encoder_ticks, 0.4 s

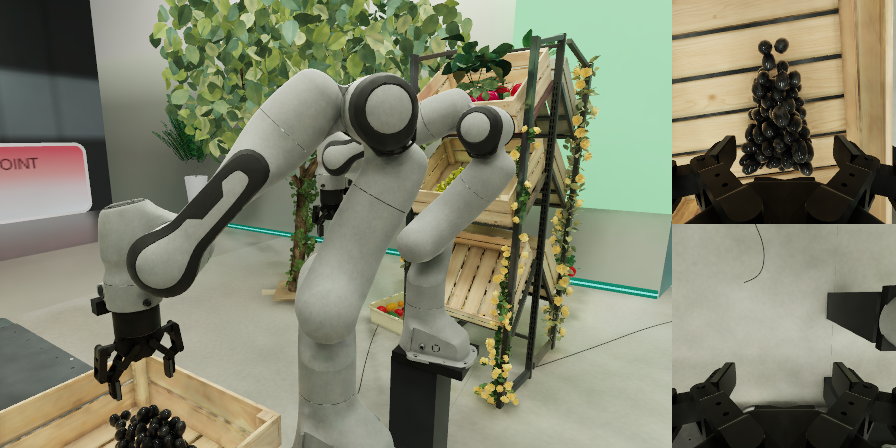R joints 0 -40 -1 -154 0 112 45, 328 -256 313, -3 1 -100, -100 2 3, 85. L joints 35 -28 5 -165 4 137 0, 253 464 192, 0 0 -100, -14 -99 0, 85. Camera -402 831 625, 54 -82 -20, -84 -55 0
2045,1598,2037,301,2050,3326,2560,85,2451,1724,2109,167,2092,3604,2050,85

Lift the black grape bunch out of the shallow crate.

2045,1598,2037,301,2050,3326,2560,85,2446,1850,2114,141,2088,3756,2050,85
